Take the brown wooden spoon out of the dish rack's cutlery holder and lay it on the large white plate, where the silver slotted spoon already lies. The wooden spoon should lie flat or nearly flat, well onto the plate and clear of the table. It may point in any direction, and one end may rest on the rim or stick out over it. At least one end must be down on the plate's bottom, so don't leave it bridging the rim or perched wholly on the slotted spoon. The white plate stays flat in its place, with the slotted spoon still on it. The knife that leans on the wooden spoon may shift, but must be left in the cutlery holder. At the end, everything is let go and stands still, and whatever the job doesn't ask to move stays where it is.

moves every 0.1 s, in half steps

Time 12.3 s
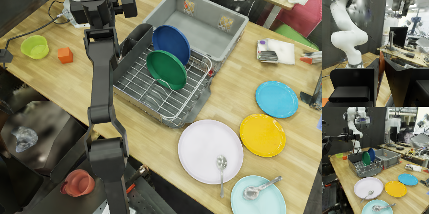C565 R452607400487509599599495513007

R505486476493500501494
R519484454485500500493
R527480438481500499494
R552488417472504500494
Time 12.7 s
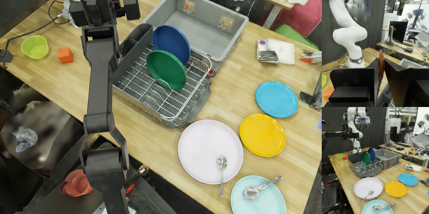C565 R457603390488520597599496513007

R570494405465506501494
R587506401460510503494
R593514401460510503494
R597526403459512505494
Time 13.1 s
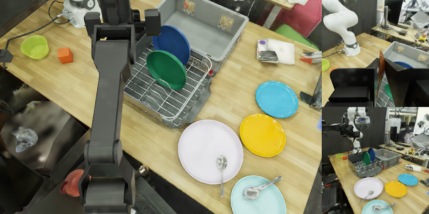C565 R474603370494544589600501506007

R600534406459514505494
R600540411460516508494
R601546415460518508494
R599552419461518510494
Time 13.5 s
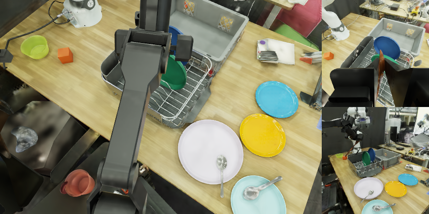C565 R495610352501567574600507493007

R600558422461518512494
R598564423462520515494
R597568425462520515494
R593576429463520517494
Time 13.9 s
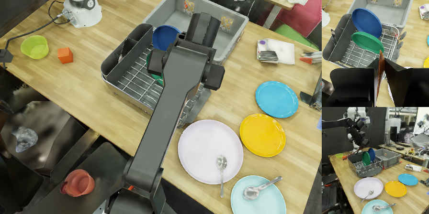C565 R515623336502584554596513477007

R592580431465520518494
R586586435466520521494
R583592438465520523494
R576600444467518523494
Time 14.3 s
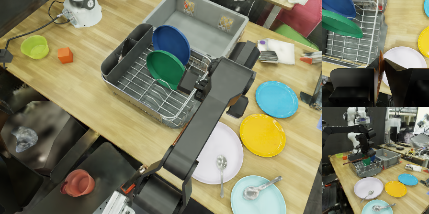C565 R532640323494594532589519459007

R573604447469516524494
R564608452480516518494
R558612456489516511494
R546606467497514503494
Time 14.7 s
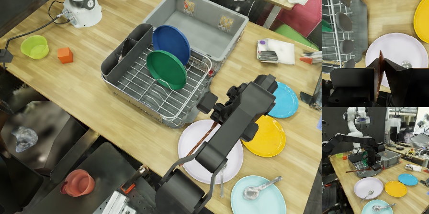C565 R544662313487597521582523447007

R536600474497512501494
R524586482500508500494
R521576485
R513560488500504500494
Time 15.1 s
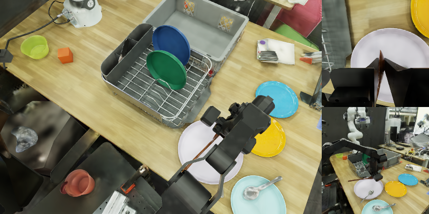C565 R549679309488597522579522443007

R510548491
R506532496
R503520497
R501508498
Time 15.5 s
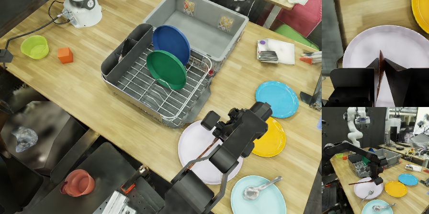C565 R550684308488597522578522442007

hold
hold
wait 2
R501502503503502499494
R503506503505502498494
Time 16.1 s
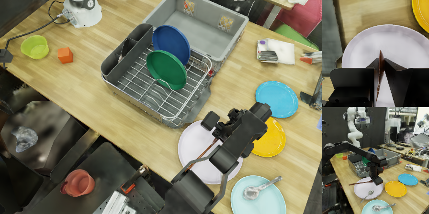C565 R550685308489597523578523442007

R505508504506502496494
R505506504
R502506505503502497494
R505506504506502496494
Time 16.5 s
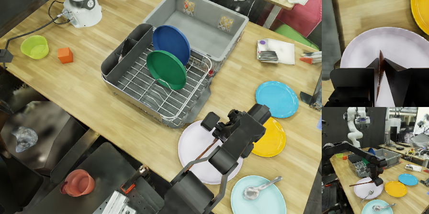C565 R551687309491596526578523442007

R505508504506502496494
R505506504
R505504504503502497494
R505506504506502496494
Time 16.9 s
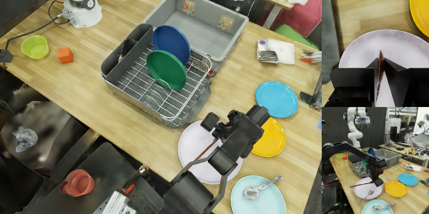C565 R551688310494596529578522442007

R505508504506502496494
R503506503505502498494
R502506501
R502508501
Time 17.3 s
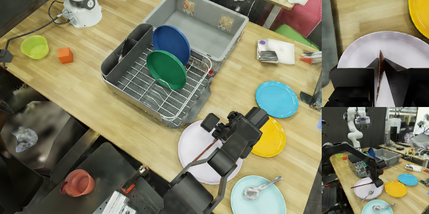C565 R552689310496595532578523442007

R500508500
R500510500
R500510500
R500508500
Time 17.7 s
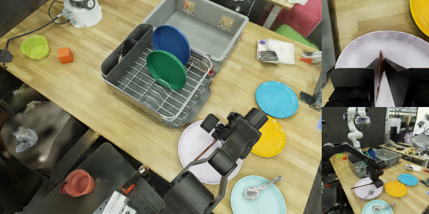C565 R552691310496595532578523442007

R498510499
R498510499
R500510500
R503510499
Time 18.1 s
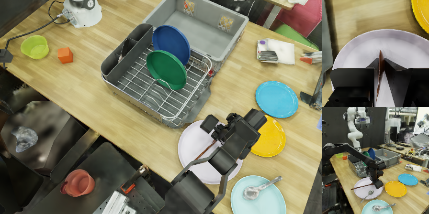C565 R552692310496595532578523442007

R498512499
R500500500
R500500500
hold
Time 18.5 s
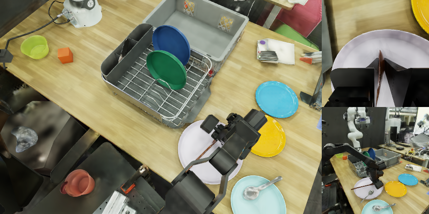C565 R552693310496595532578523442007

hold
hold
R500500500500500500514
R500494500500500500506
R499494497500500500519
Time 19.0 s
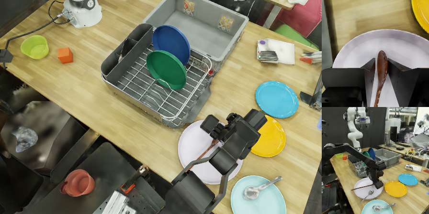C565 R552692310496595532578523442018

R501494498500500500506
R501494498500500500526
R500492500501500498514
R502492501501500498509
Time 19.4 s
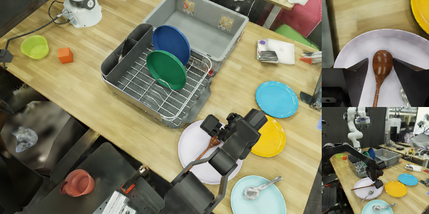C565 R552692310496595532578523442044

R501492498
R502468494
R502444490
R503424488
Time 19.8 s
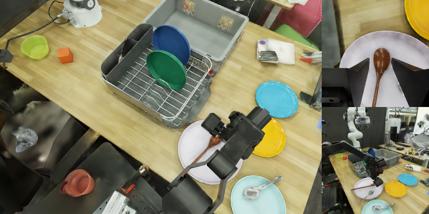C565 R552684309496595532578523441042

R503418488
R501422487
R501430487
R502448490
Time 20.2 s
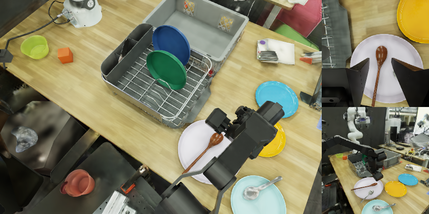C565 R553670307496595532578523442042

R502462494
R501480498
R500492500
hold
